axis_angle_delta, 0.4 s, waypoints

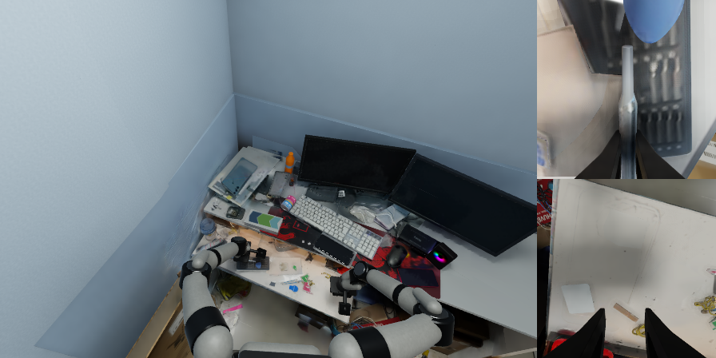R 326 -269 98, 0 -1 -100, 9 100 -1, 26. L 479 157 32, 0 0 -100, -100 10 0, 9. Camera -56 48 1259, 65 1 -76, 5 -100 3

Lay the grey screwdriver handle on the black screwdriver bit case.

right position: 0.0 0.0 0.0; gripper: 2.7
left position: 0.1 -0.3 -0.1; rotation: -0.56 0.28 -0.78 0.5; gripper: 0.3
